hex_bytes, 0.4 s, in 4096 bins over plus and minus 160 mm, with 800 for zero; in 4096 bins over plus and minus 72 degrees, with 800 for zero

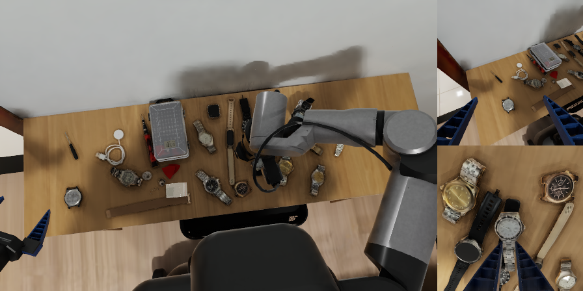R 99 998 213, 0 100 0, -92 0 -39, 18. L -407 770 41, 22 59 77, 96 -1 -27, 101. Camera 1031, 0 97 22, 100 0 0

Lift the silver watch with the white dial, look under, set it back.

7F47C87FE7FF8017FFEA4800800800800800800000
